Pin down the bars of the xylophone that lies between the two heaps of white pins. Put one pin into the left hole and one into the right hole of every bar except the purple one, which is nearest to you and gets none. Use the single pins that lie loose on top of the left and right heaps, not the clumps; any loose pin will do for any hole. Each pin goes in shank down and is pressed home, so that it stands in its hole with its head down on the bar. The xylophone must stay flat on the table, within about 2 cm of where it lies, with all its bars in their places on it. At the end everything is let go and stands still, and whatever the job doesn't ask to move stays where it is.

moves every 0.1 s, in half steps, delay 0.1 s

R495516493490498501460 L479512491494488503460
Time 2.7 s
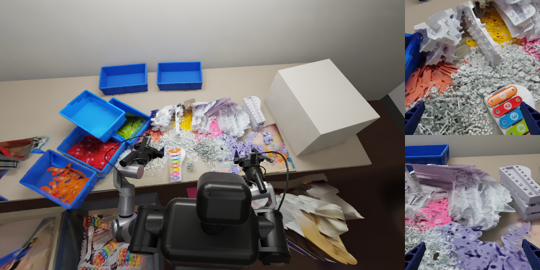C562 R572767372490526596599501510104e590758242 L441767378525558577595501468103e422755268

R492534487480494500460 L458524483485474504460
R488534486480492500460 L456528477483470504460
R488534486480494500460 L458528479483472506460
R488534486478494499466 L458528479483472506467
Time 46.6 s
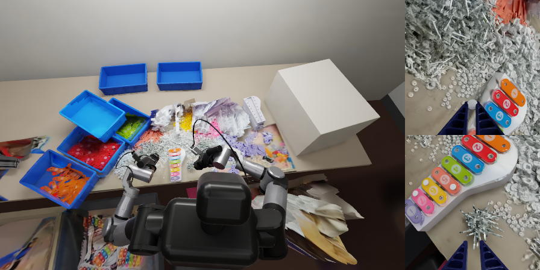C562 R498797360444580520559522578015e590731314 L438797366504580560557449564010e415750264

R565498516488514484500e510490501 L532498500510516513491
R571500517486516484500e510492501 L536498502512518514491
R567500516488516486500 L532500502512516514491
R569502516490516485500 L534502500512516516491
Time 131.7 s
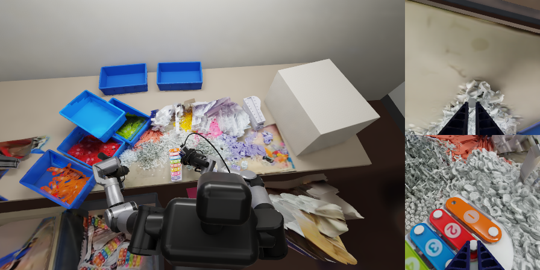C562 R471812385432550553562500579011e563740311 L381819346496600509407500464009e415748279

R502490498 L512450514504512502491
R504478498 L522442521507524505491
R502484498500500502490 L525452523511532509491
R498494498500500502491 L526464521511534511491
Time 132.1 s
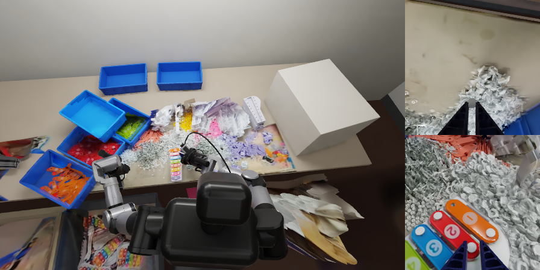C562 R472810385432550553561499579013e565740311 L385810348495599512403499474009e414747277

R498508498 L528474519511534511491
R500516498 L528478519511536511491e485492474
R500516498 L528482517509536511491e483488474
R502508498 L522482515508536513491
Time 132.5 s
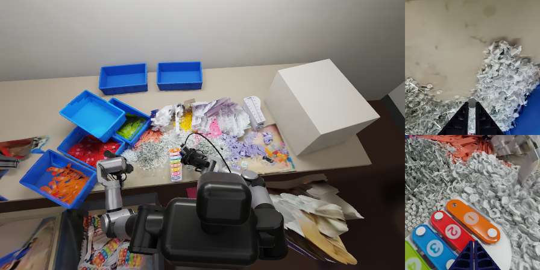C562 R472811385432550553561500579004e564741311 L391805351492598521400492500009e412747272

R500496498 L526484517508536513491
R500488498 L526484519508534515491
R502482498500500500540 L530484522508534515491
R504478497500500500540 L530484520506534517491
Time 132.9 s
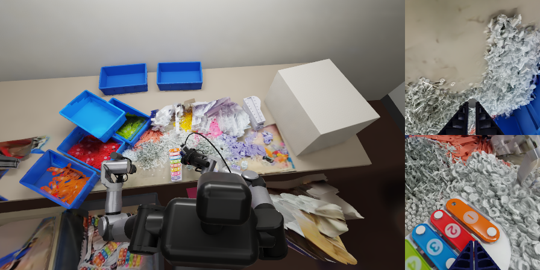C562 R472810385432550553561499579011e566741311 L396803355488595528405481524009e411746268

R509474495500500502532 L530484520506534517491
R513472495500500502513 L532486520508536517491
R521472492 L532488520508534517491
R523468491 L534490520506532517491
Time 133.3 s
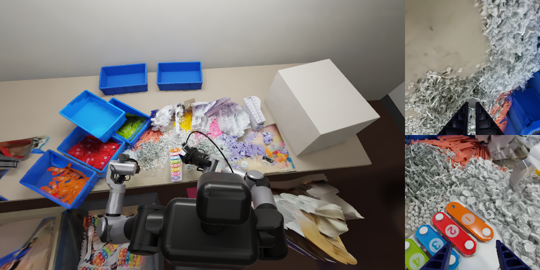C562 R475805384432550554561499579049e572740311 L402800358484592536417468546009e410746266

R530466487e550486504 L534490522506534519491
R534464486e554484502 L536490520506534521491
R538468484 L536490520504532521491
R538470482 L538492521504532521491
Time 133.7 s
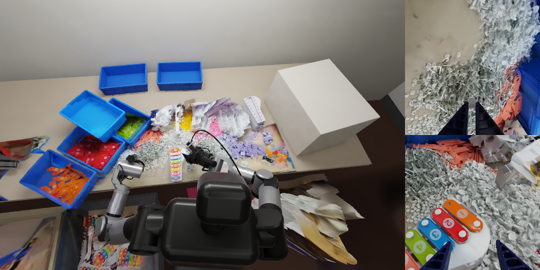C562 R482798382432550554562499579049e582738311 L409799362481588543436455562009e410745266

R540474485 L538492523506532521491e503504508
R540474485 L540494523504532521491e505504509
R544476483 L542494523504532521491
R544476483 L542492523503532523491
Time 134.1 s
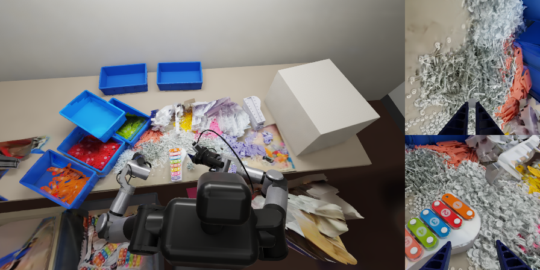C562 R491793379432550554561499579049e593735310 L415798366477584550460445573010e410745268

R544478483 L540494521503530523491
R544478483 L540496523503530523491
R542482485 L540498521503530525491
R540482485 L540496521503530525491
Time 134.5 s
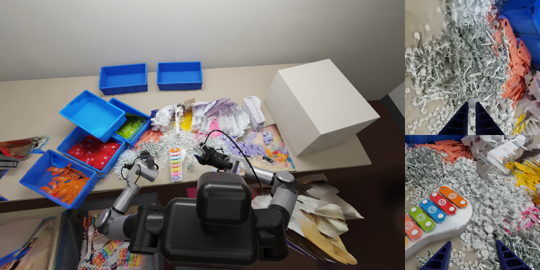C562 R501789377432550554562499579049e603731307 L423797370474578557487439578010e410745271

R536482484 L540498521501528524491
R534484486 L538498523501528526491
R530486487 L536502520501526526491
R529488489 L534504518501526526491e516510518
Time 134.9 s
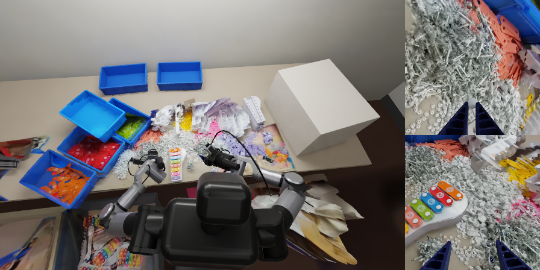C562 R509785374432550554562499579049e610727304 L430797375472572563516438577010e411745276

R525490489 L534504516501526528491e518512518
R523492491 L534506516501524526491
R521492490 L534506516499524528491
R521492490 L534506516499524528491
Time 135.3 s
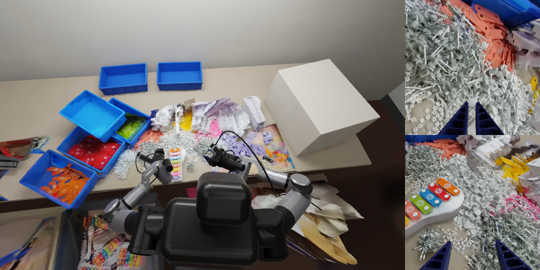C562 R515783373432550554562500579049e615724302 L436797378469565569542444572010e414747280

R517494490 L534506516499524528491
R515496492 L530508516498522530491
R515496492 L528508515498522530491
R515496492 L528510515498522530491
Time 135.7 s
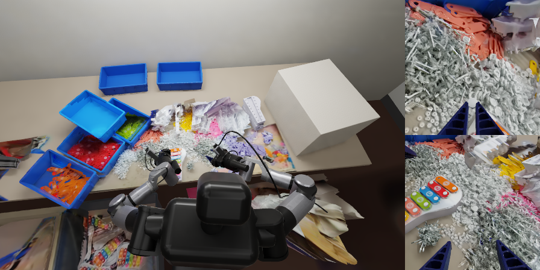C562 R519782371432550554562500579049e618721300 L443799382467559574565457563010e418748285

R511498493 L526510515498520532491
R511498493 L527512513498518532491
R511498493 L527512513498518532491e528512515
R509498493 L527516513498518532491
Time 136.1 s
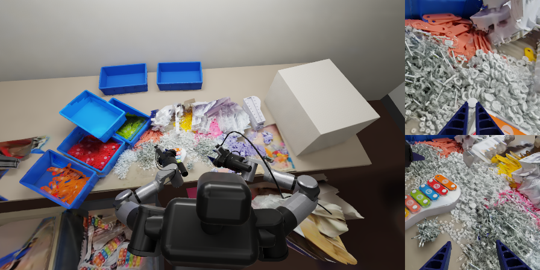C562 R522781371432550554562500579049e620719298 L448800385465551578582476553010e423749290

R507498495 L527520513498516530491
R507498495 L523520513497514526491
R504498497 L515514508498508516491
R502498496 L509512507499504510491
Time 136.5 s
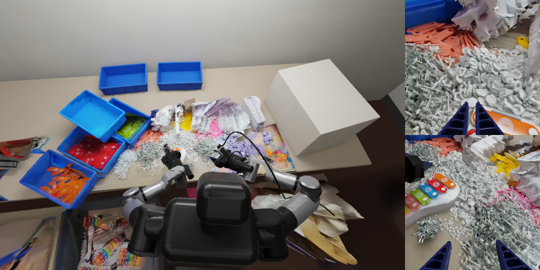C562 R523781370432550554562500579049e621718298 L453804387463545581590494544010e429751293

R502498496 L509514505499504508491
R502498496 L509512505499504506491
R502498496 L507512505
R502498496 L505510505
